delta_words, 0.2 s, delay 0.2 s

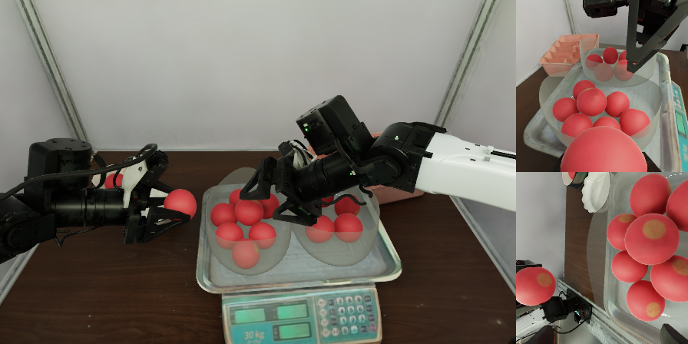R 9 406 405, -72 66 22, 69 72 11, 80. L -134 405 396, 86 35 36, 36 7 -93, 50. Camera 657, 0 64 77, 100 0 0

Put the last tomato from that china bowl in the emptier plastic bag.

R left 70 up 34 near 35 tipnear 4 ccw 2 tipleft 21 open 1 L right 18 up 8 near 20 tipaway 4 cw 4 tipright 1 close 3
